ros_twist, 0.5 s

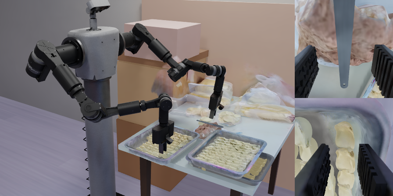R 562 -139 81, 0 -1 -100, -6 -100 1, 23. L 649 290 146, -12 -2 -99, 16 -99 0, 44. Camera 1325 -1425 912, -52 78 -34, 83 56 0

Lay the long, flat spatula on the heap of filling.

right_twist: {linear: {x: 0.000, y: 0.000, z: 0.000}, angular: {x: 0.00, y: 0.00, z: 0.00}}
right_gripper: {position: 0.023}
left_twist: {linear: {x: -0.008, y: 0.001, z: 0.033}, angular: {x: 0.00, y: 0.00, z: 0.00}}
left_gripper: {position: 0.045}
